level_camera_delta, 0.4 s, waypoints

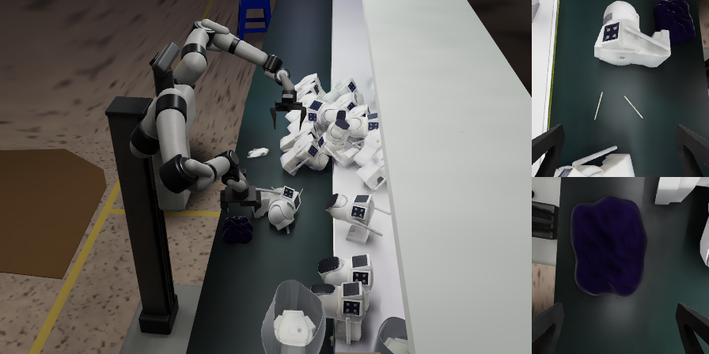R -84 1154 1486, 0 97 26, 100 -1 5, 89. L 81 1001 1796, -6 80 -60, -99 0 10, 89. Camera 1278, 0 56 83, 100 0 0

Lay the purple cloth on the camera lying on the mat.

R477515539509494500500 L499500498499500501500
